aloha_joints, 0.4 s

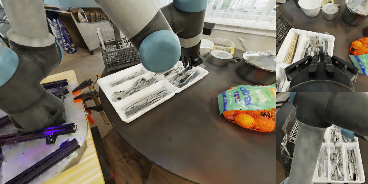R joints -211 -67 118 -162 -69 -44, 618 -115 108, 47 14 -87, 28 -96 0, 16. Camera 206 -394 382, 33 63 -70, 87 -49 -3
[-3.690, -1.167, 2.061, -2.827, -1.198, -0.761, 0.19]

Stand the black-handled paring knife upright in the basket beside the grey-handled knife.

[-3.648, -1.369, 2.037, -2.521, -1.221, -0.545, 0.00]
